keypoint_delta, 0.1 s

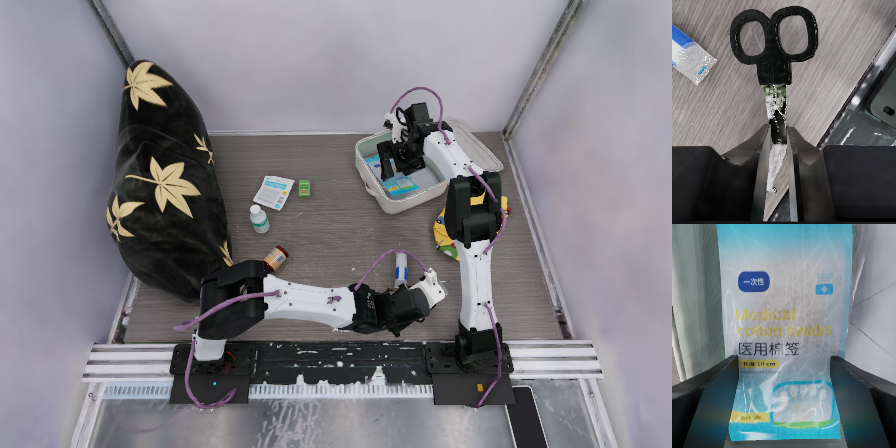R 156 879 697, -35 86 37, 89 19 42, 74. L 144 888 271, 55 76 35, 50 4 -86, 14. Camera 947, -2 86 51, 100 2 0

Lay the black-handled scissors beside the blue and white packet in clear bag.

R497519516528495533454478504 L505529505478510511492510486
